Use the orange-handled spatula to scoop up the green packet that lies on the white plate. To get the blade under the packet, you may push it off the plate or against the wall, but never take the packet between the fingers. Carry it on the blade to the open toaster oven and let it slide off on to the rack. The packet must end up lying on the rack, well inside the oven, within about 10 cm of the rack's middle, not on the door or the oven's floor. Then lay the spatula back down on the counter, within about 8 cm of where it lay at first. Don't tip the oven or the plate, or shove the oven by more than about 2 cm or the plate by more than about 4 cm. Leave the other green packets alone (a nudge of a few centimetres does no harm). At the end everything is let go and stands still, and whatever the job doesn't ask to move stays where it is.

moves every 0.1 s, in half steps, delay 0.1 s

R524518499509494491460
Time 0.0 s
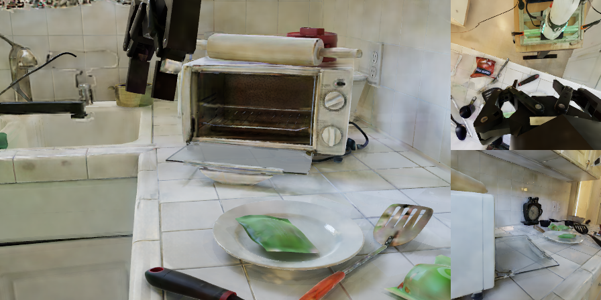C517 R480527375483597481455509589087e375457361

R550536496516486484460
R546538497516486484460
R552548496520484484460
R558552500524480479465
R549542503522484483475
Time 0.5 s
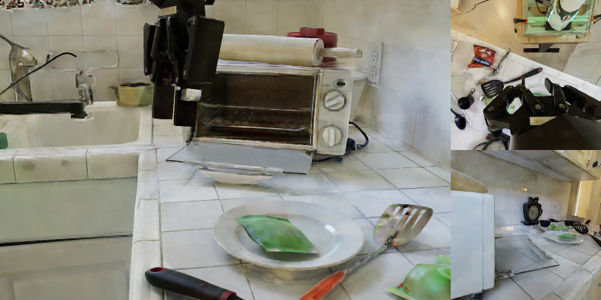C517 R488532374493599487450508586048e376457360

R551546502524482481485
R559550506526480479500
R547540509522484483500
R553546506524482481500
R561550507526480479500
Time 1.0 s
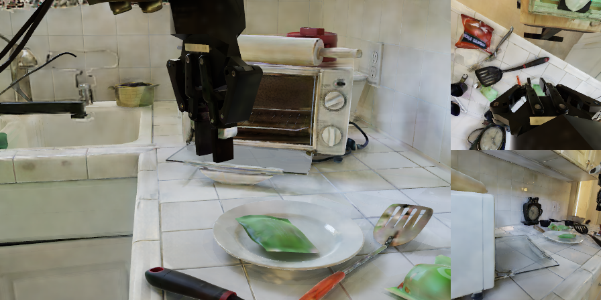C517 R499540373505600500442503582027e377457358

R551540508522482481500
R555546506522482481500
R563548507524480477500
R551538508520482482500
R553542502520482482500
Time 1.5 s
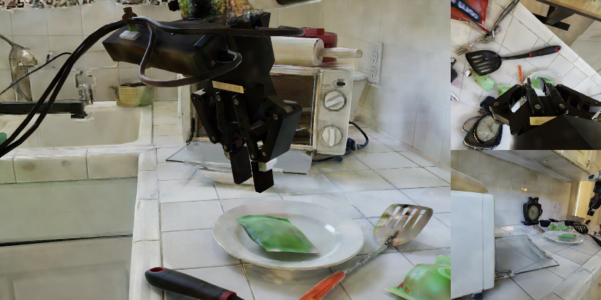C517 R509548373516598514434500575027e382457357

R553538504520484482500
R555536504520484482500
R541528504513488487500
R534524502511490487500
R533518504511490487500
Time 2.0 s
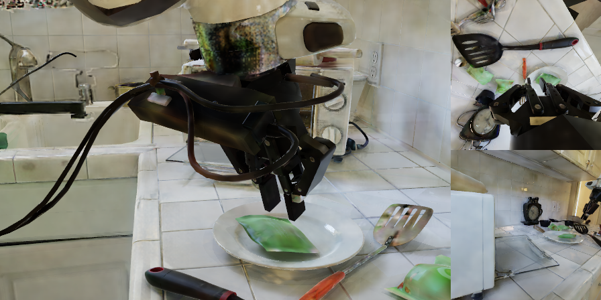C517 R517555372523594526428499569027e389456356

R533516504511490487500
R530514503509492489500
R528512501507494491500
R528510501507494491500
R530508501507494491500
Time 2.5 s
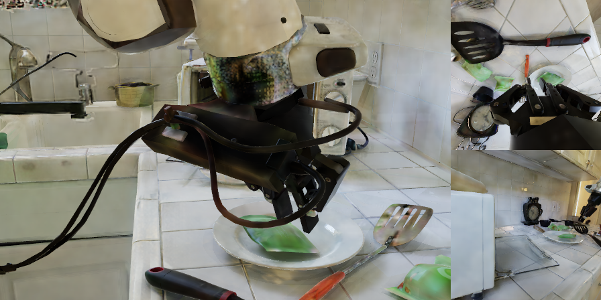C517 R521558373527591533424499565027e394456357

R530506499505494491500
R528504499503496492500
R522500500501496494500
R518498500501498494500
R516496500
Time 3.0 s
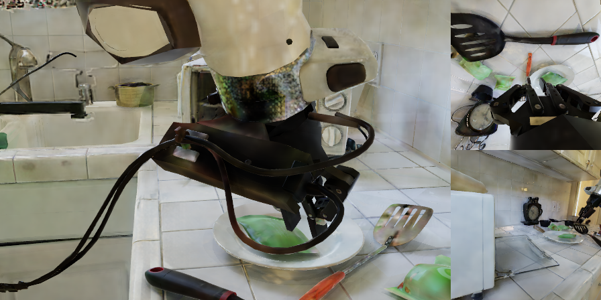C517 R523560372528589536423499563027e396457358

R514496500
R514494500
R510496501
R508498499
R504500500
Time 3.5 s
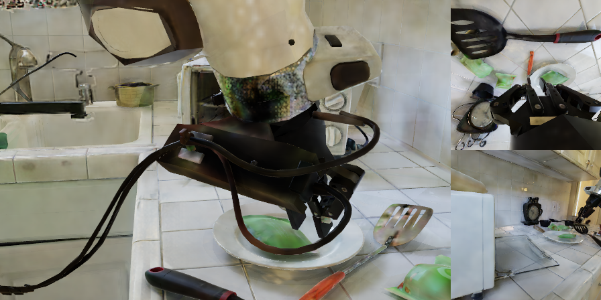C517 R525560373530588536422500563027e397457358

hold
hold
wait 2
R504528500500502504500
R510558501501504508500
R510562499499504510500
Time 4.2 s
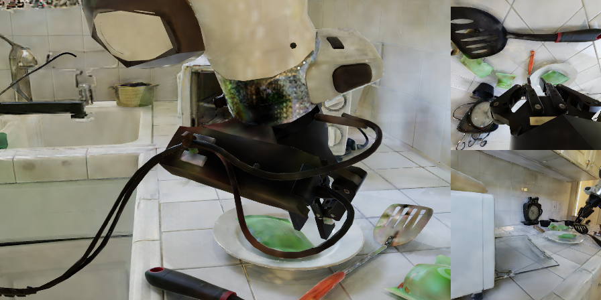C517 R525561373530588537423499563027e399457359

R514572498497502508500
R516568500497502508500
R516564502497502506500
R514548498496502504500
R512540501
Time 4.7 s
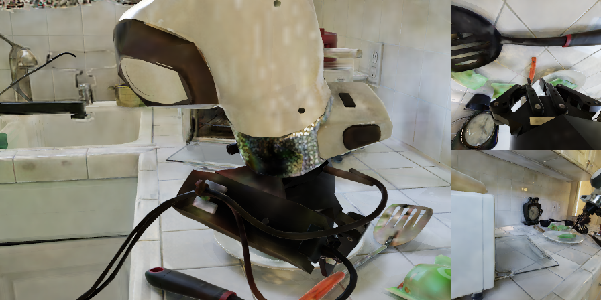C517 R527573374526589537424495565027e408458367

R510532501
R508528503
R506526503
R504522504
R504522504
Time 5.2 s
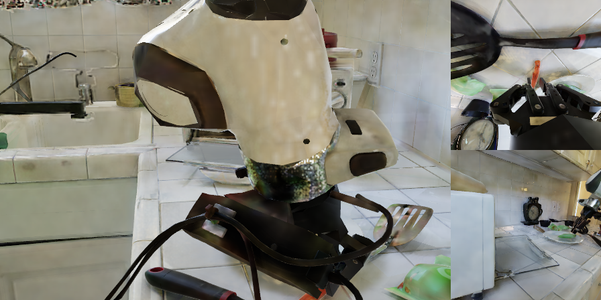C517 R529579374526589536424495565027e414459372

R503520506
R503522506
R503518506
R502512504500500500472
R500506504500500500472
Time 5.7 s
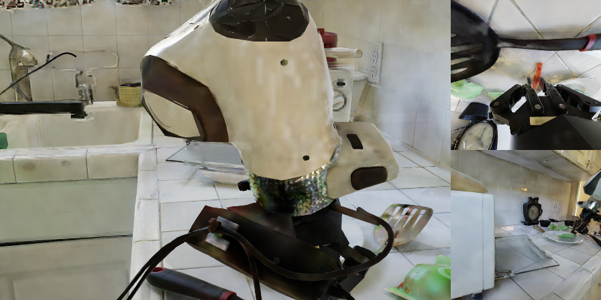C517 R529582374526590536424496565026e416460374

R500504502500500500476
R498502504500500502483
R498502504500500502483
R498502502500500502483
hold
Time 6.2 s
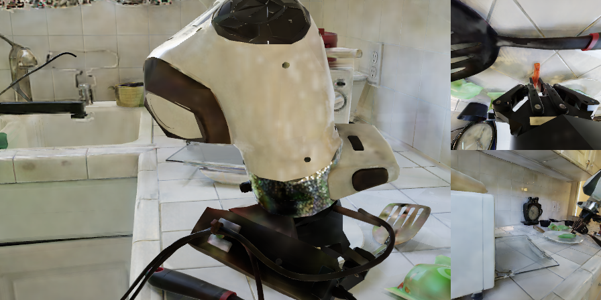C517 R530582375526590536424496565017e417460375

R498502498
R498502496
R498502496
R496502498
R496502498
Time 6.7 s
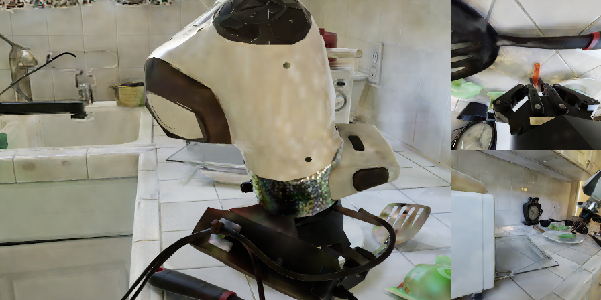C517 R530582375526590536424496565017e417460375

R496502500
R496502500
R496502500
R496502500
R496502500
R496502500
R496502500
R496502500
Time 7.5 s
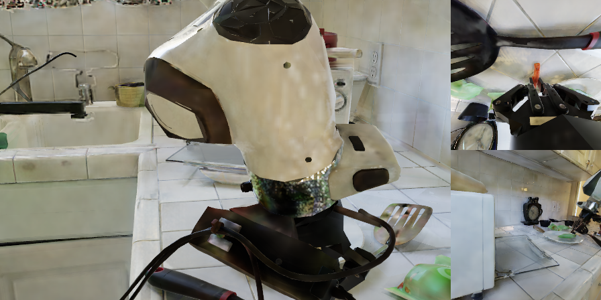C517 R530582375526590536424495565017e417460375

R496502500
R496502500
R496502500
R505486491
R514470484
R518438482
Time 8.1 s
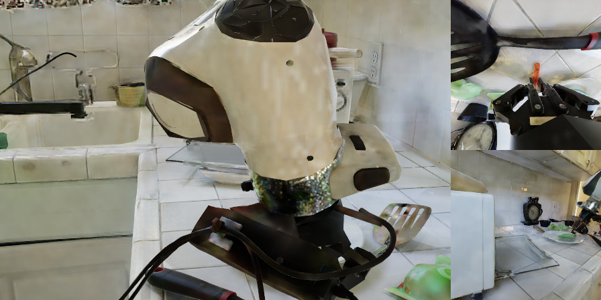C517 R529582374525590536424495565017e417460374

R520406484
R503384492502504498490
R482372500504506500490
R451382507506508501490
R427398510506510503490
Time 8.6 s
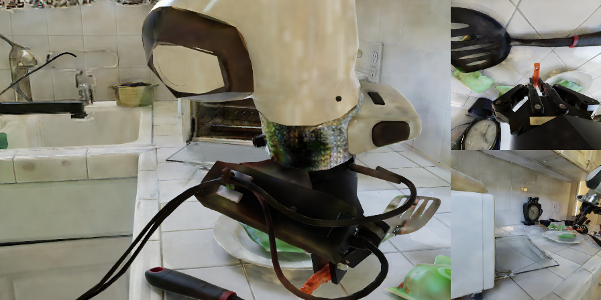C517 R529571370521593530425495566017e411458369

R411416514507512505490
R399430517505512508490
R398436521505512508490
R398438521503512508490
R422450519504510504490
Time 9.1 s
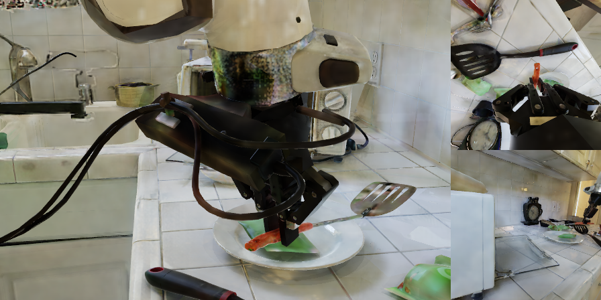C517 R514560370514596526431491572017e393457357

R422450519504510504490
R417452517503510506490
R409450516501512508490
R432456518502508504490
R430454518500508504490
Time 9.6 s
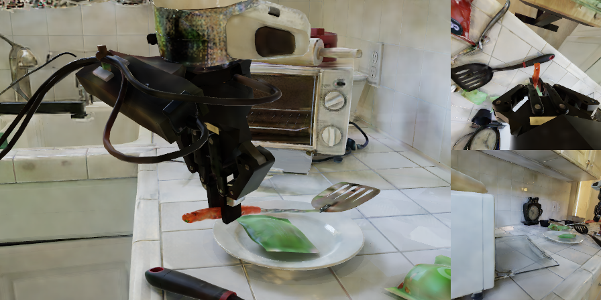C517 R499554370508597522437487576017e379458353

R423452517501510506490
R413450518499512508490
R407448518499512508490
R405446519499512508490
R407448518499512508490
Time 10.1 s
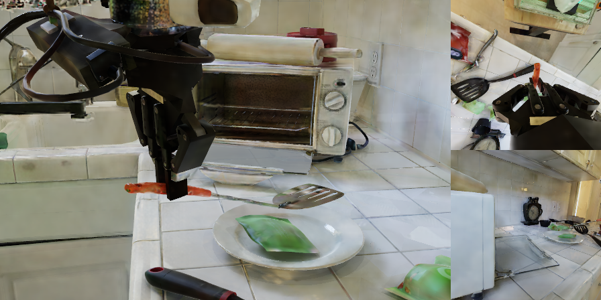C517 R485548371500598518444485581017e367461352

R408448520499512508490
R408450520497512508490
R416454521497512508490
R414454522497512508490
R418456521497512510490
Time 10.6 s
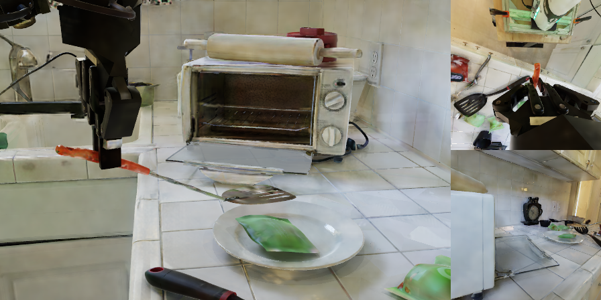C517 R468540373491599513453484587017e356465352

R424460521499512508490
R448470520502508504490
R456478523502506504490
R461484526503506506490
R461488528503508508490
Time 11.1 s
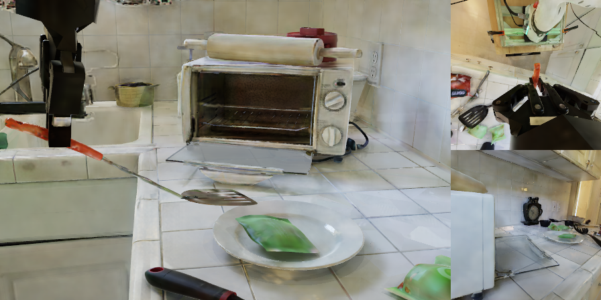C517 R456535373484598509460485591017e349468352

R467490530505506506490
R475496531506506503490
R481500532508506503490
R486504536508506503490
R488506538508504503490
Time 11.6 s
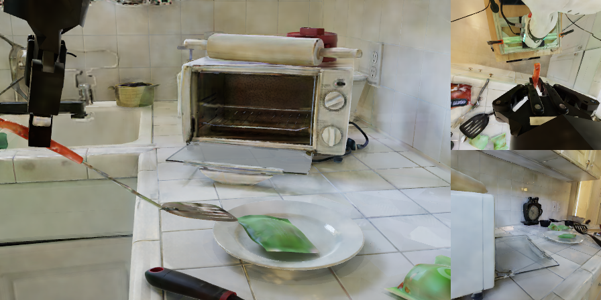C517 R452536374479598506466487593017e348469353

R488508538509504505490
R492506535509504505490
R496502533510502503490
R497496530512502501490
R499492530512500499490
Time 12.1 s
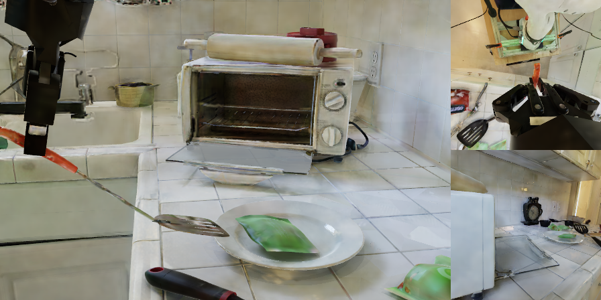C517 R450538375476597505469488594017e349468354

R499492528512500499490
R499492528512500499490
R500492522510500497490
R502492514506498497490
R503494508
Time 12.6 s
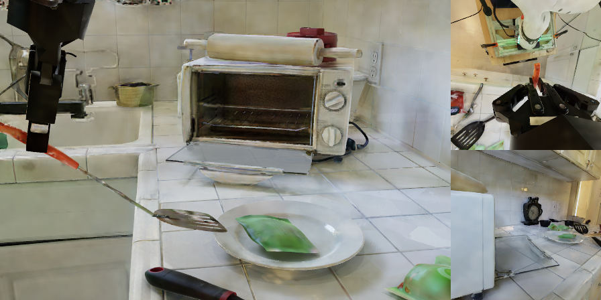C517 R450538378475596509470484594017e349468354

R504496504
R504498500
R504498500
R504500500
R504500500
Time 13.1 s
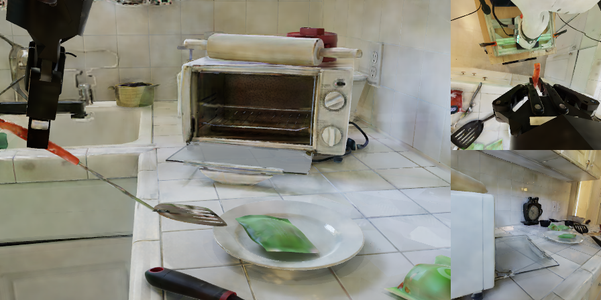C517 R449537379476597509469483594017e348468354

R504500500
hold
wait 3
R514516502502502504490
R529532505505502508490
R545542511505502509490
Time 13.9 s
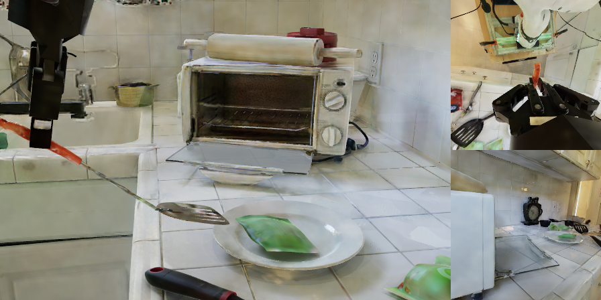C517 R451538379476597510469483593017e349468354

R556548514505502511490
R565544521503502510490
R571536524503500506490
R569534527504500500490
R566534529506498495490
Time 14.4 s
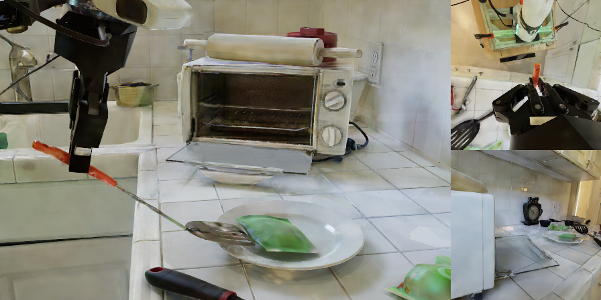C517 R461546382475596512470480593017e360462357

R562534529505498491490
R560532530507498489490
R558530532507500489490
R558532532507500489490
R556532534507500489490
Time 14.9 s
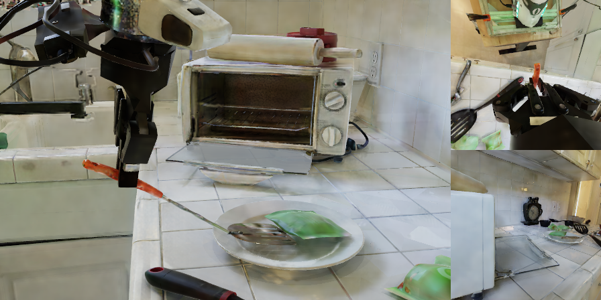C517 R473551386482597515469480593017e369459359

R554532534507498487490
R554526534509498487490
R552522534509498487490
R554516534507498489490
R558510536505498493490
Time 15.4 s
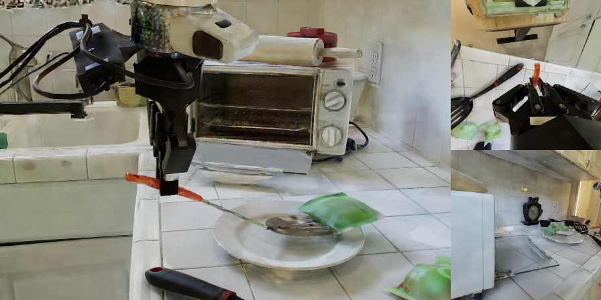C517 R484555390492598518467480592017e375457360

R565504539
R573500538
R579500538500498504490
R583502537501498506490
R562506529499498506490
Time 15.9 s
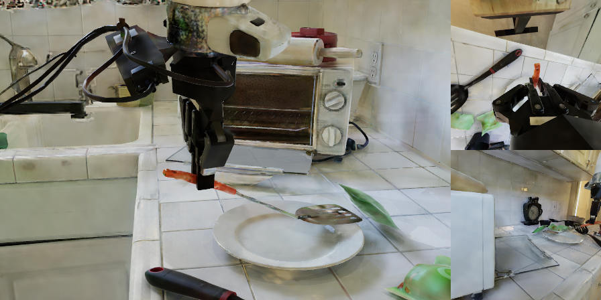C517 R495555396495598520466479592017e384456363

R555506526499498506490
R547506525499498508490
R543504525501498506490
R530502521501498506490
R524502517501498508490
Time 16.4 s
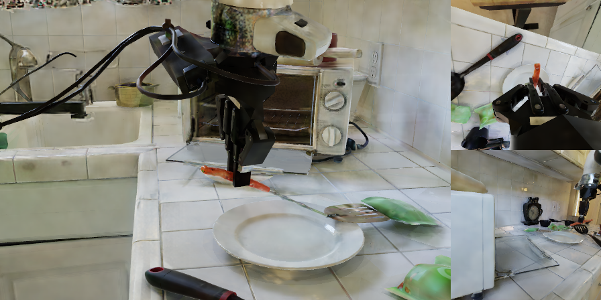C517 R506556399495598519467480592017e396455367

R518502516501498508490
R516500516501498508490
R514500517501498508490
R512500517501498506490
R512502517501498506490
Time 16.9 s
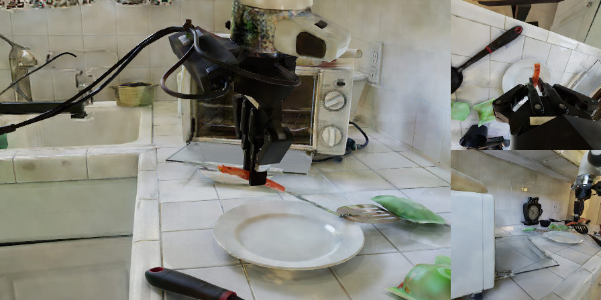C517 R511556401494598520467480592017e401456369

R510502517499496506490
R506502515499496508490
R502500514501498508490
R497500510501498508490
R493500509501498506490
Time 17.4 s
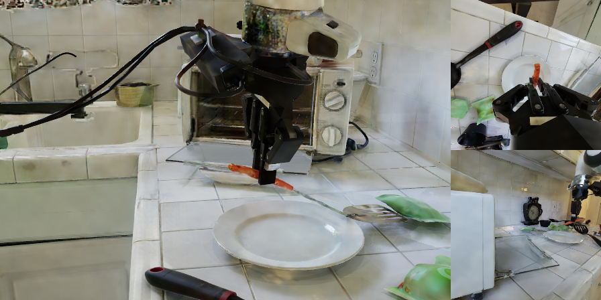C517 R513556402494598519467480592017e404456371

R491500509501498506490
R489500509501498506490
R491502507
R494502505
R496504502
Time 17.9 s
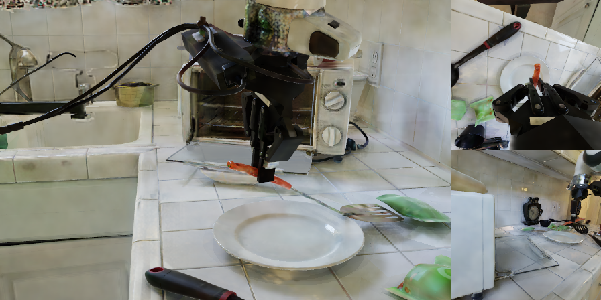C517 R513556403492598520466479592017e404457371

R498504500
R498504500
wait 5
R505488511497504508490
R511474523494508517490
R520466536490512523490
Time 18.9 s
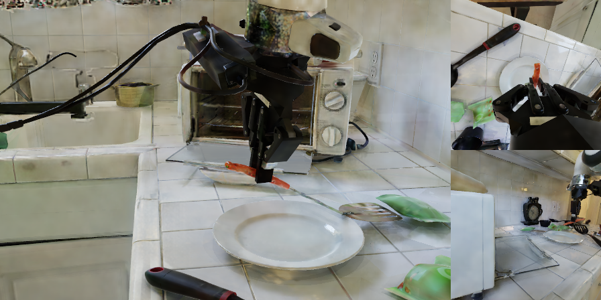C517 R512556403489597519467478592017e406457372

R531464545491516525490
R542482548492518515490
R546500549495520507490
R547518547498520498490
R545524545499520494490
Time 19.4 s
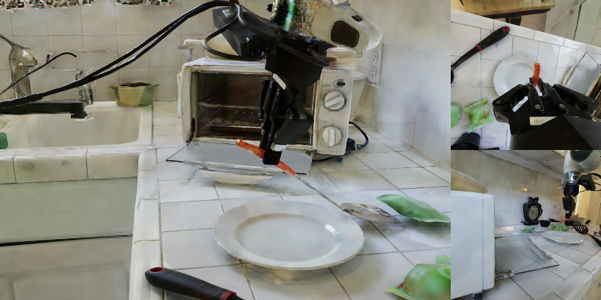C517 R516553411479596517476478595017e415459377

R557524542499520490490
R565522541501520488490
R576518536501518488490
R586514533501516490490
R597506525499512492490
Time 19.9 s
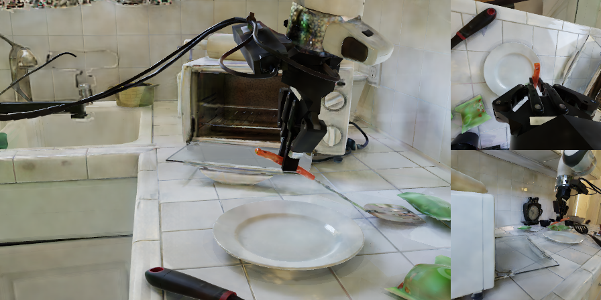C517 R524557418484597520483478596017e421462381

R605502523499510494490
R611498518499508494490
R612496514500506496490
R604494511
R600494509
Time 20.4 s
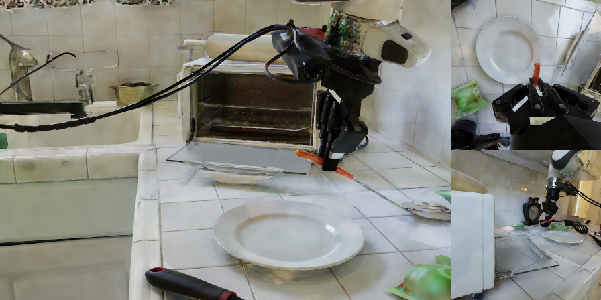C517 R540559422488597520485479596017e432469386

R589492508
R583492509
R575492508
R567492507
R559492504
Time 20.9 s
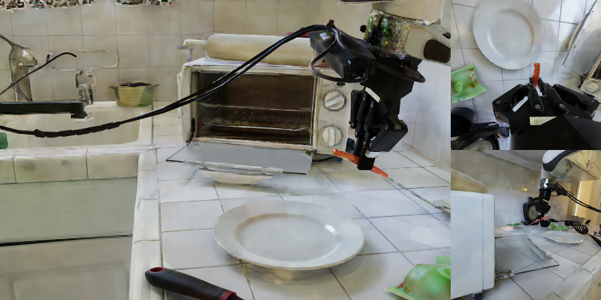C517 R553559424488597519484479597017e443478389

R544492501
R538492500502506500490
R534492500502506500490
R532490500502508500490
R532490500502508500490
